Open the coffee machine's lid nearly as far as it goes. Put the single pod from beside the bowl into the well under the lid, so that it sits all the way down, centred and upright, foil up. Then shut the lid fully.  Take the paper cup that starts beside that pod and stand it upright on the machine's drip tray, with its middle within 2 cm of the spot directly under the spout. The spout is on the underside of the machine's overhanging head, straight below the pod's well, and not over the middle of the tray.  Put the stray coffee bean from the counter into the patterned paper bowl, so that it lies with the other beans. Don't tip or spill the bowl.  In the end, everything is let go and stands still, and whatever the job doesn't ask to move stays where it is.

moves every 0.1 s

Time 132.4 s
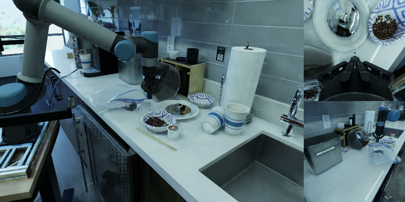C524 R497600482500600500447500415002

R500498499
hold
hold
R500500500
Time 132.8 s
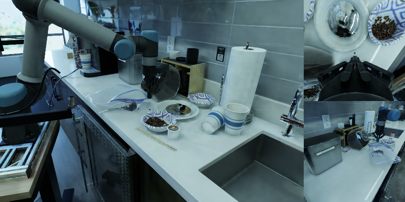C524 R498600481500600500447500415001

hold
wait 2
R500505500500500500517
R500510501500500500517
R500516501500500500517
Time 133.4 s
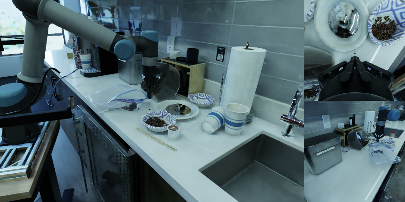C524 R498600481501600500447500415006

R500520501500500501517
R499518501500500501507
R499519501
R498519501
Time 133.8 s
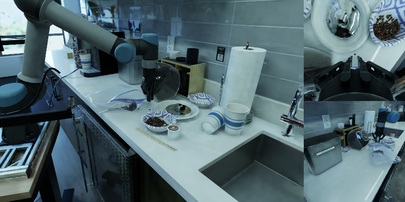C524 R498603481501600500447500415018

R498518501
R498518502
R498518502
R499518502
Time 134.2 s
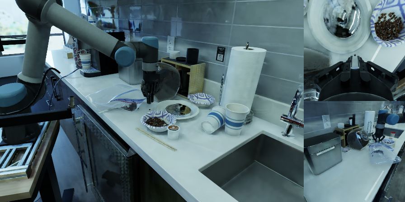C524 R498606481501600500447500415018

R499515502
R498515502
R498514502
R498514502
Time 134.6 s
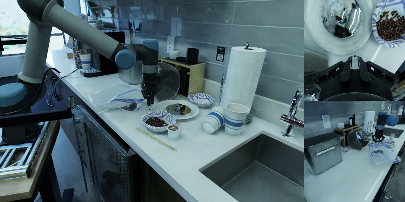C524 R498609481501600500447500415018

R498514502
R498513502
R498512502
R498511502
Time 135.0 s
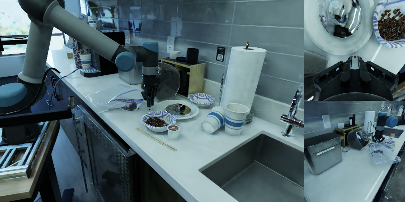C524 R498611481501600500447500415018

R498510502
R498510502
R498510502
R497510502
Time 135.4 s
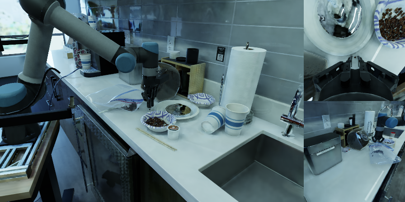C524 R498612481501600500447500415018

R497509502
R497509502
R498509502
R498509502
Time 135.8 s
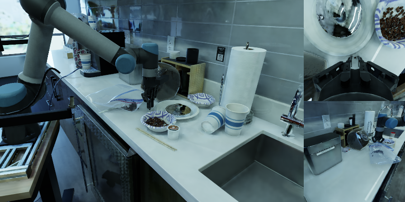C524 R498613481501600500447500415018

R498509502
R498509502
R498509502
R498509502
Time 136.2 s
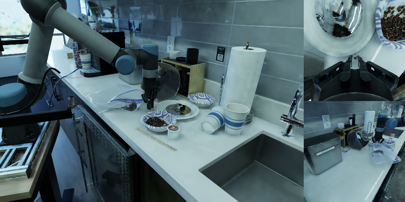C524 R498614481501600500447500415018

R498509502
R497508502
R497507502
R497506502
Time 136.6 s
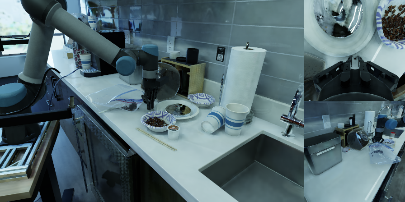C524 R498615482501600500447500415018

R498505502
R498505502
R498504502
R498503501
R499502501
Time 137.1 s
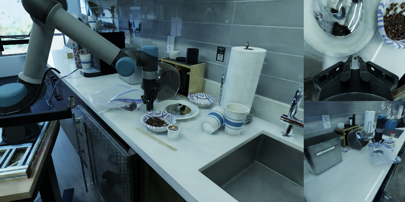C524 R498616482500600500447500415018

hold
hold
hold
R500500500500500500482
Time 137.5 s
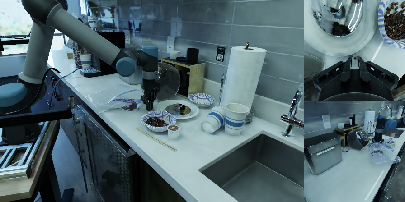C524 R498616482500600500447500415018

R500500500500500500482
R500500500500500500482
hold
R499498499500500500493
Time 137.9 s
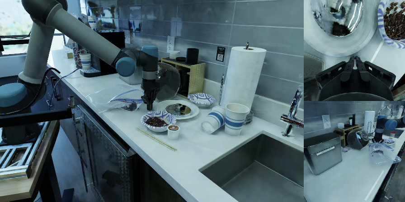C524 R497616482500600500447500415007

R499498499500500500493
R499498499500500500493
hold
R499493499
R500488499
R500483498
R501479497
R503476496
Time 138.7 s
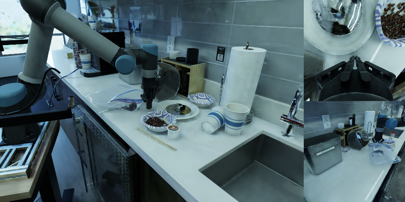C524 R497614482499600500447499415007

R503475494
R504475493
R504474493
R504474492
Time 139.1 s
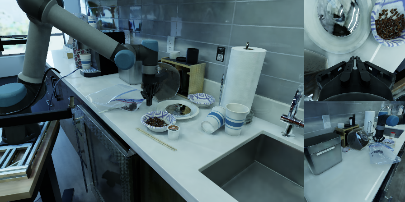C524 R497609481499600500447499415007

R504474492
R504474492
R504474492
R504479494
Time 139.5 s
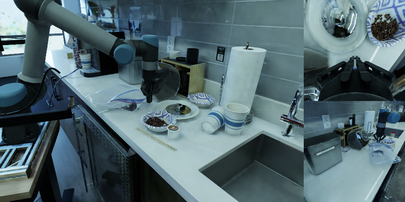C524 R497604479499600500447499415007

R504485495
R504489497
R504492497
R503494498
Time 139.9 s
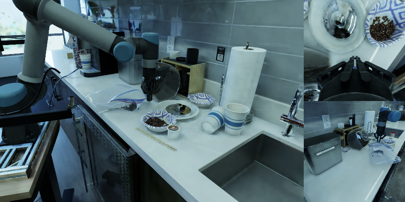C524 R497601478499600500447499415007

R503495498
R503496498
R502497499
R502498499
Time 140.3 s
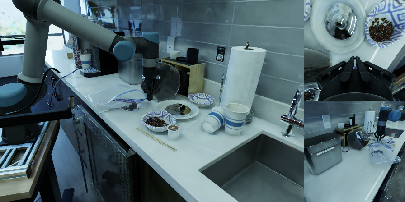C524 R498600478500600500447500415007

hold
hold
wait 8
R502502490498503498493
R509505464493513494493
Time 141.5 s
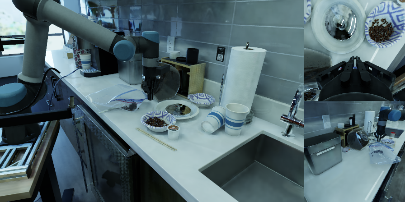C524 R498600477501600499446500416007

R516506429487525488493
R519505399482536483493
R517502385479541480493
R512499397482537482493
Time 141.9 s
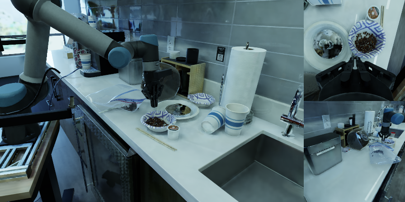C524 R503602457511598485427498432007

R506498425487527486493
R502497454492517491493
R500498475496509495493
R500498488498505497493
